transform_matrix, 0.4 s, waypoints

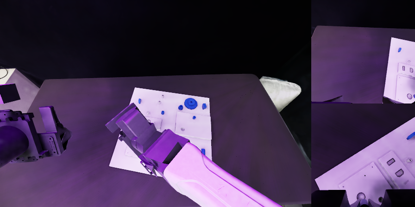R 338 42 75, 44 38 -82, 66 -75 1, 14. L 333 243 231, 73 -1 -68, -1 -100 0, 74. Camera 210 -1 554, 52 -5 -85, -9 -100 0
right matrix: 0.605 0.664 0.439 0.338 0.547 -0.748 0.377 0.042 0.578 0.012 -0.816 0.075; gripper: 0.014
left matrix: 0.681 -0.009 0.733 0.333 -0.003 -1.000 -0.009 0.243 0.733 0.004 -0.681 0.231; gripper: 0.074

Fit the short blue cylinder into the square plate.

right matrix: 0.621 0.668 0.410 0.333 0.561 -0.744 0.363 0.046 0.548 0.005 -0.837 0.063; gripper: 0.000
left matrix: 0.682 -0.009 0.731 0.333 -0.003 -1.000 -0.009 0.243 0.732 0.004 -0.682 0.231
